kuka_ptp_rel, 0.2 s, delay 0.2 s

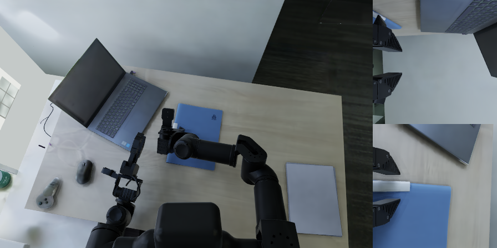R joints -65 -10 90 -80 -118 2 -77, 518 59 29, 51 -6 -86, -12 -99 0, 45. L joints 30 21 -5 -122 102 0 -8, 444 196 141, 95 -29 5, -5 0 100, 39. Camera 74 -16 1228, 37 1 -93, -1 -100 -2

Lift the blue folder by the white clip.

R: PTP_REL {A1 -1.67, A2 -0.05, A3 2.44, A4 -0.25, A5 -1.95, A6 -1.76, A7 0.93}
R: GRIP(5.2)
L: GRIP(38.8)
